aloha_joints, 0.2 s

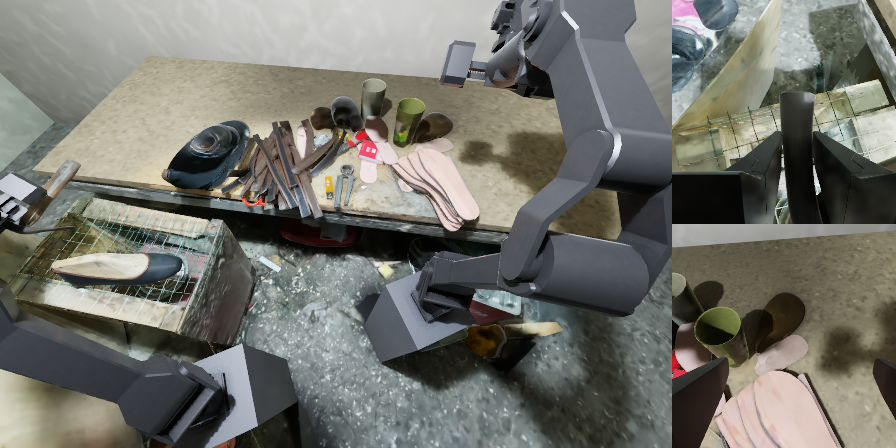R joints -35 71 74 -44 1 1, 288 -438 280, 61 -46 -65, -60 -80 0, 85. L joints 33 121 96 -27 -4 -9, 453 544 106, 48 40 -78, 68 -73 5, 15. Camera -54 6 555, 48 -19 -86, -37 -93 0
[0.582, 2.106, 1.677, -0.473, -0.074, -0.161, 0.17, -0.615, 1.232, 1.295, -0.772, 0.017, 0.018, 0.99]

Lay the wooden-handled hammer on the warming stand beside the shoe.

[0.607, 2.223, 1.705, -0.390, -0.108, -0.207, 0.00, -0.615, 1.232, 1.295, -0.772, 0.017, 0.018, 1.00]
